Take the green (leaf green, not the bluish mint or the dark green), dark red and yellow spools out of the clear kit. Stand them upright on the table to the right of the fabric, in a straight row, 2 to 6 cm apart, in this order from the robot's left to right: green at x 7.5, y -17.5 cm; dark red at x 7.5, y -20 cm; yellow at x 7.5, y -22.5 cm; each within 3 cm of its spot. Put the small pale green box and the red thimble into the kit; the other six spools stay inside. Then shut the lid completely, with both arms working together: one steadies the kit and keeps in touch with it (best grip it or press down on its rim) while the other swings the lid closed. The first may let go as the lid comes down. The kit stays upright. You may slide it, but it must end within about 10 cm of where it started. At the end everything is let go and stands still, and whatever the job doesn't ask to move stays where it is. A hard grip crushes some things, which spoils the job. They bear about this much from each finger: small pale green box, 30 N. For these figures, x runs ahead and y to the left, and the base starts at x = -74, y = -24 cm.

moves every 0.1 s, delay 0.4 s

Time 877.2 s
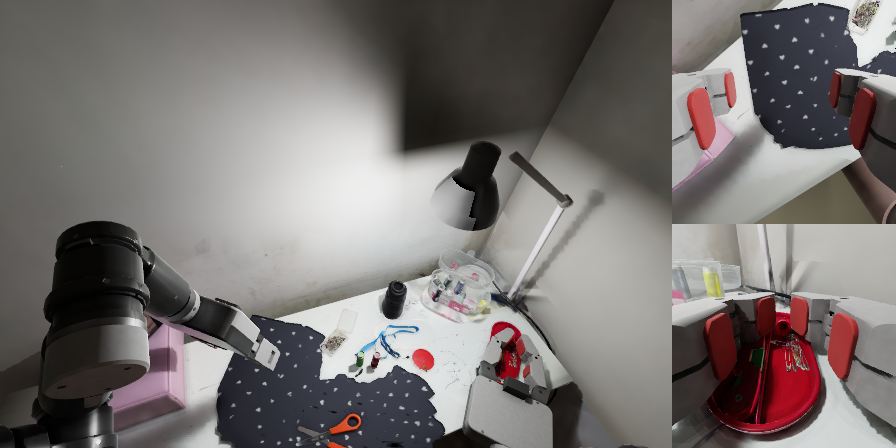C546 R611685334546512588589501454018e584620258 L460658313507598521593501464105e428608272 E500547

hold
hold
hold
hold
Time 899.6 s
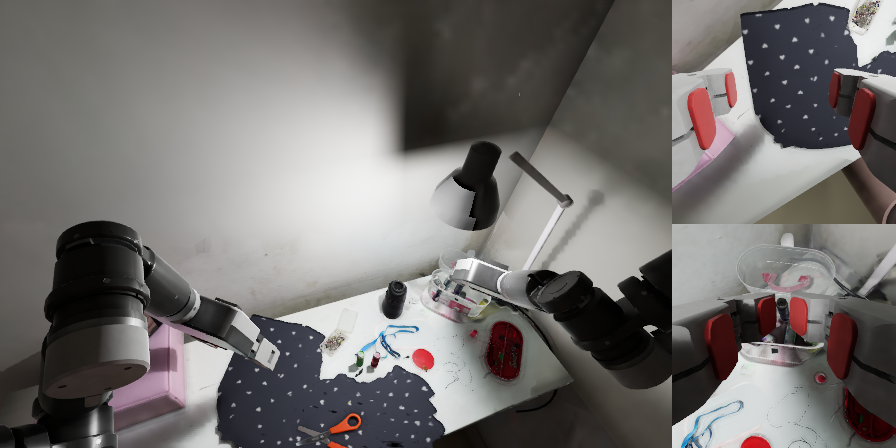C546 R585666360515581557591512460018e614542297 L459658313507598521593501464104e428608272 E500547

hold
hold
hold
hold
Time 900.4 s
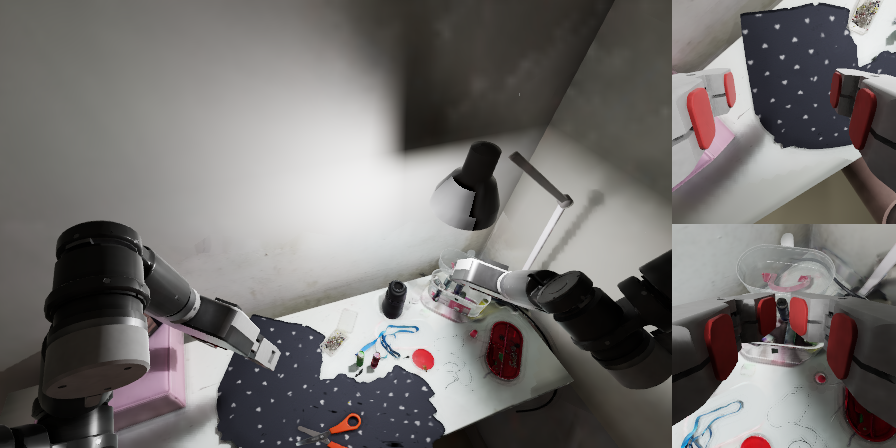C546 R585666360515581557591512460018e614542297 L459658313507598521593501464105e428608272 E500547

hold
hold
hold
hold
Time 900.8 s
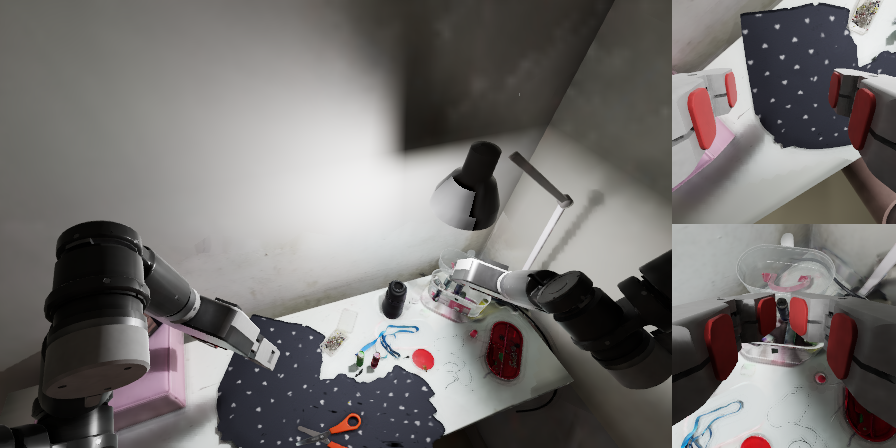C546 R585666360515581557591512460018e614542297 L459658313507598521593501464104e428608272 E500547

hold
hold
hold
hold
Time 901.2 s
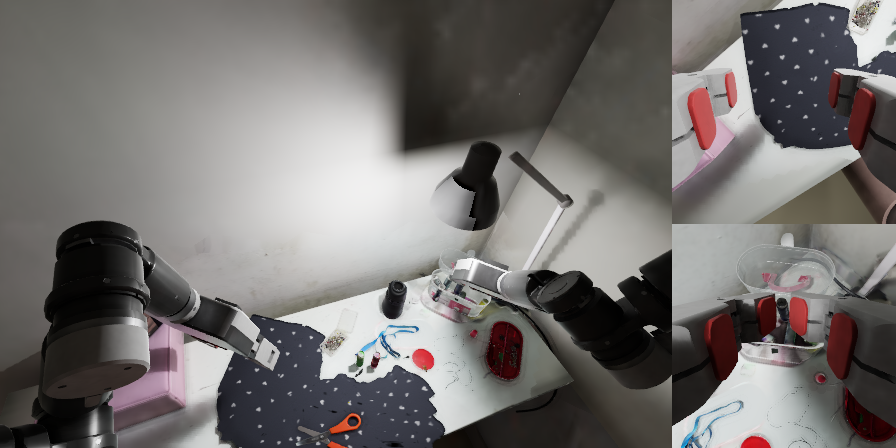C546 R585666360515581557591512460018e614542297 L459658313507598521593501464105e428608272 E500547

hold
hold
hold
hold
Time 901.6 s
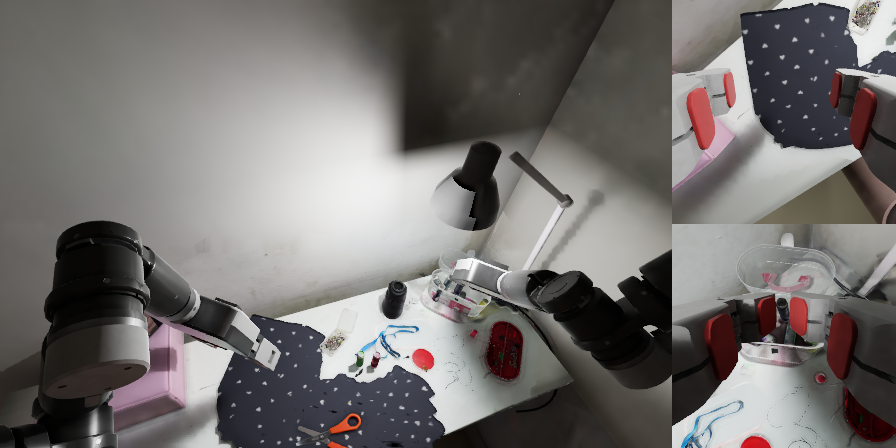C546 R585666360515581557591512460018e614542297 L459658313507598521593501464105e428608272 E500547

hold
hold
hold
R502500495499500500506
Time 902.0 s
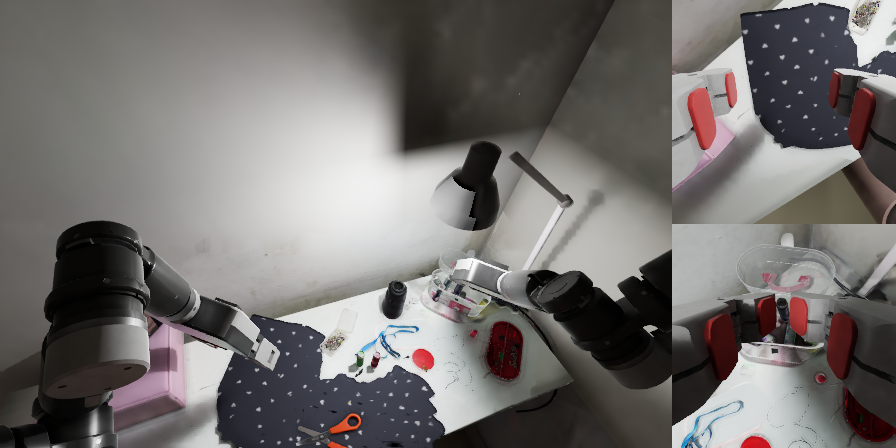C546 R585666360515581557591512460018e614542297 L459658313507598521593501464105e428608272 E500547

R503500490498500500506
R503499487498500499500
R504499487498500499500
R504500487498500499500
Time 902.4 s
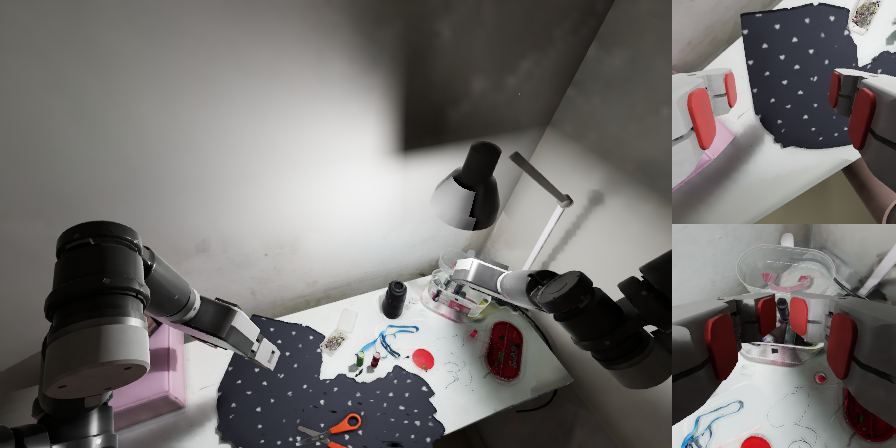C546 R585666360515581557591512460021e614541297 L459658313507598521593501464105e428608272 E500547

R504499488498501498500
R503499488498501499500
R502500487498500499500
R504500486498500499500
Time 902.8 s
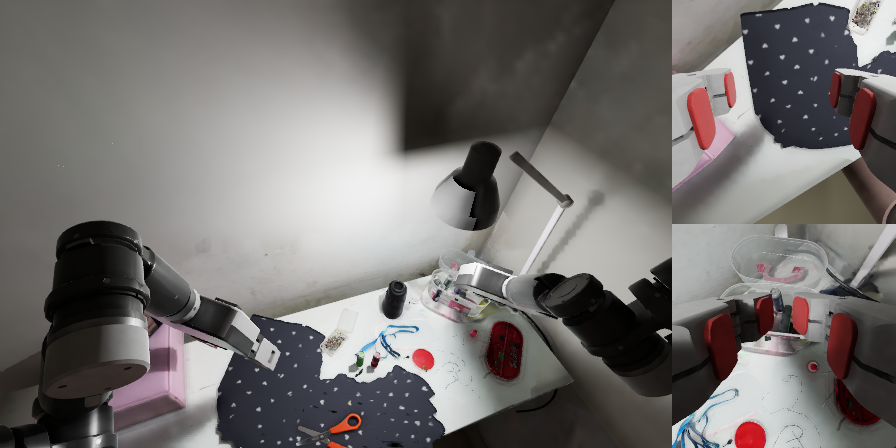C546 R586666355515582555591510460024e615540296 L459658313507598521593501464105e428608272 E500547

R504500487498500499500
R504500488498500498500
R503503489
R503506489498500499500
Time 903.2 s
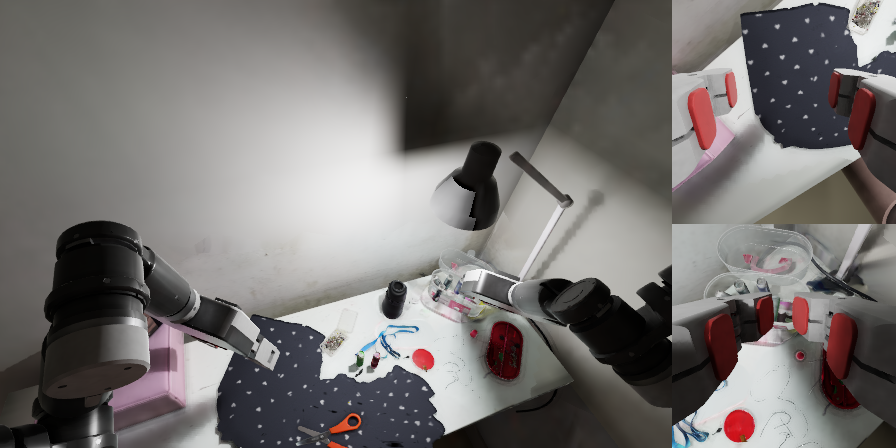C546 R588666349518584552591507459024e614539296 L459658313507598521593501464105e428608272 E500547

R503508489
R501504494
R500507497
R500510499499500500500
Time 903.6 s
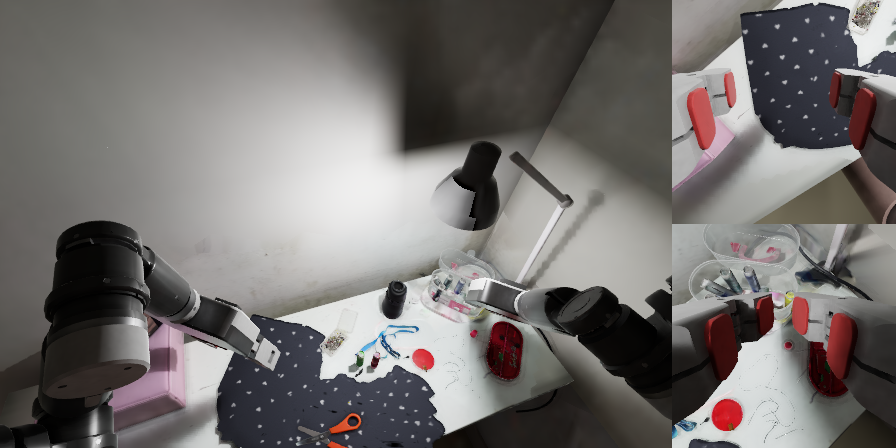C546 R591667344520584550591504458024e614538296 L459658313507598521593501464106e428608272 E500547

R501511499
R501510500
R500509499e494504502
R500507499e493503502
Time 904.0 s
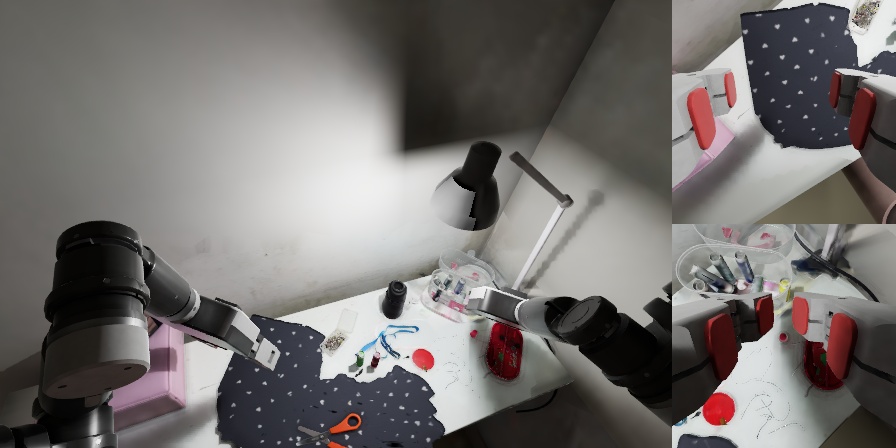C546 R591670341520585548591502458024e614540297 L459658313507598521593501464104e428608272 E500547

R500506500
R500506500
R500506500
R500505500
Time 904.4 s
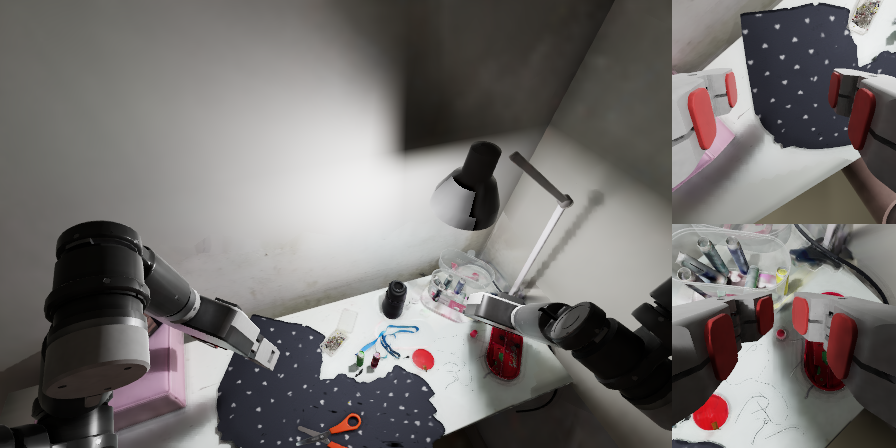C546 R592674341520586548591502458024e612543297 L459658313507598521593501464105e428608272 E500547

R500505500
R499505500
R500504500
R500503500
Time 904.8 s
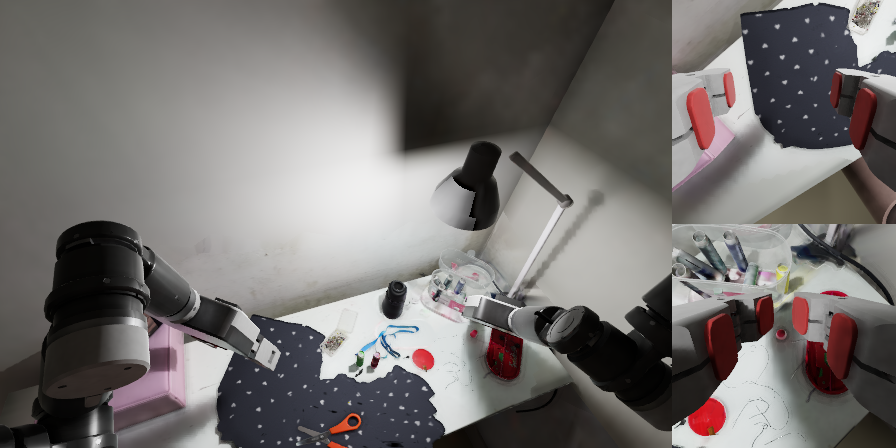C546 R592677341520585548591502458024e612544298 L459658313507598521593501464105e428608272 E500547

R500503500
R500503500
R500503500
R500502500
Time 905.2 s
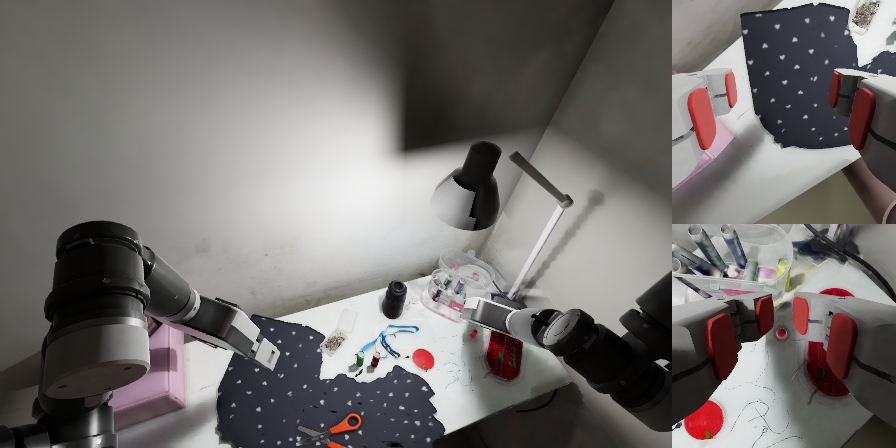C546 R591679341520585548591502458024e611546298 L459658313507598521593501464104e428608272 E500547

R500502500
R500502500
R500502499
R500502500
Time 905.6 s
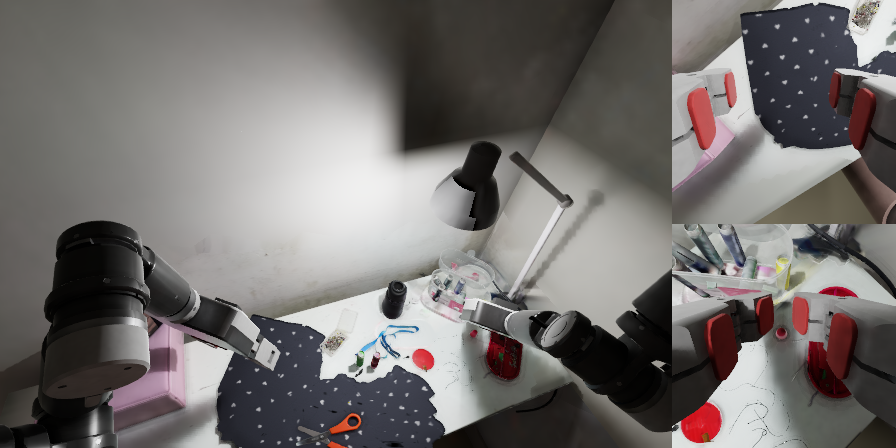C546 R591680341520585548591502458024e611547299 L459658313507598521593501464105e428608272 E500547

R500502500
R499502500
R500503500
R500503500
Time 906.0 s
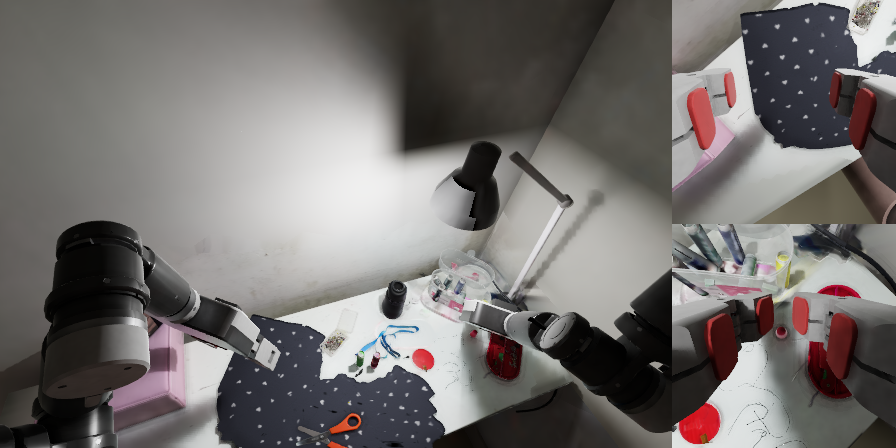C546 R591681341520585548591502458024e611548299 L459658313507598521593501464105e428608272 E500547

hold
hold
hold
hold
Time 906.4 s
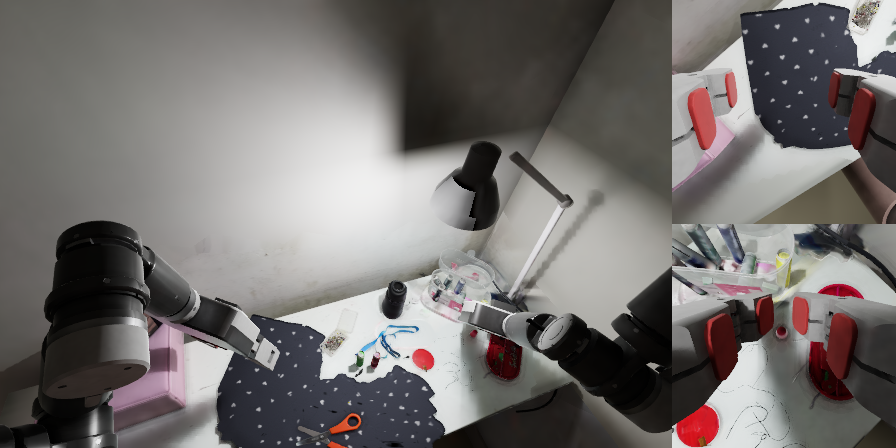C546 R591682341520585548591502458024e610549299 L459658313507598521593501464105e428608272 E500547

hold
hold
hold
hold
